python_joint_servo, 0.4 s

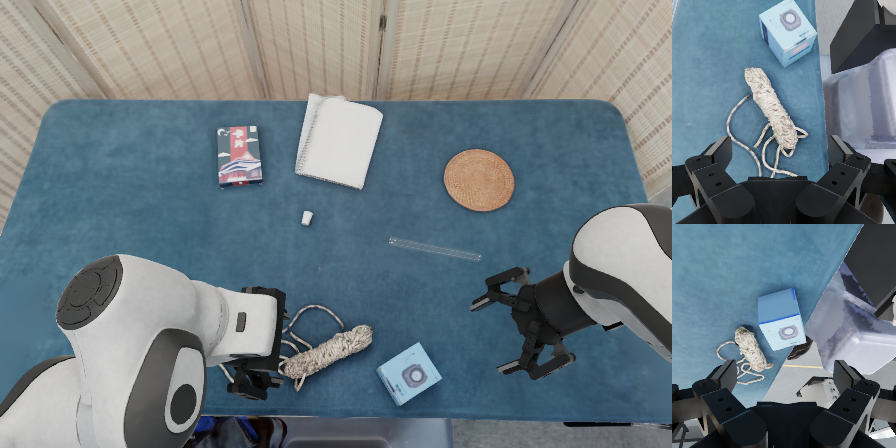R joints 10 -15 -24 -150 24 110 3, 327 -224 203, -26 54 -80, -94 -31 10, 85. L joints -19 -33 1 -168 -31 137 49, 298 87 198, -3 -38 -93, -100 1 2, 85. Camera 230 -7 857, 38 3 -92, 5 -100 -1
right.servo_j([0.168, -0.254, -0.412, -2.612, 0.422, 1.925, 0.047])
right.gripper.move(0.085)
left.servo_j([-0.340, -0.570, 0.016, -2.930, -0.549, 2.386, 0.864])
left.gripper.move(0.085)

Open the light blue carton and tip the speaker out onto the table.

right.servo_j([0.193, -0.009, -0.471, -2.507, 0.571, 1.797, -0.224])
left.servo_j([-0.552, -0.419, 0.067, -2.934, -0.877, 2.567, 1.053])
